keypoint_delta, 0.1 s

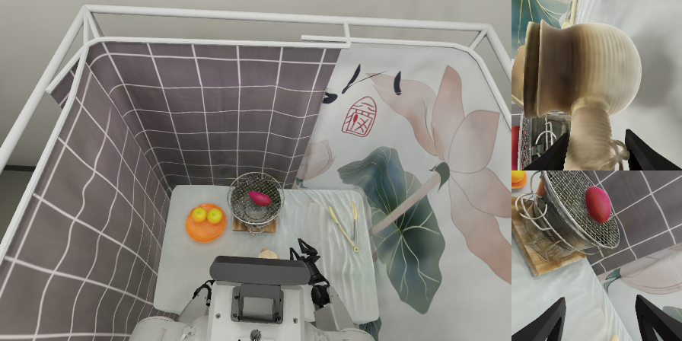R 181 1171 312, -37 25 89, 49 -77 42, 59. L -15 1285 235, 77 39 52, -21 91 -37, 47. Camera 1389, 1 87 49, 100 -2 0

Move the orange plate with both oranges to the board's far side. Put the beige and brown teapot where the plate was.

R510495498499501501509497503 L512498510511476502501522482
